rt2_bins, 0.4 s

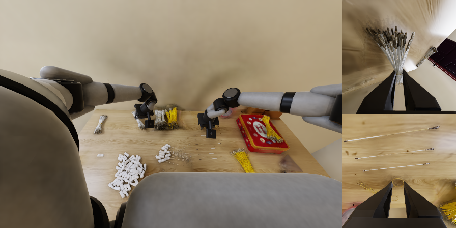R 468 -125 16, 11 1 -99, 6 100 1, 26. L 521 261 42, 4 64 -77, -49 69 54, 15. Base. Camera 65 61 543, 70 0 -72, 1 -100 0

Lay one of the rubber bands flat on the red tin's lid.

0 129 129 137 128 127 128 196 126 134 127 127 128 128 231 128 128 128
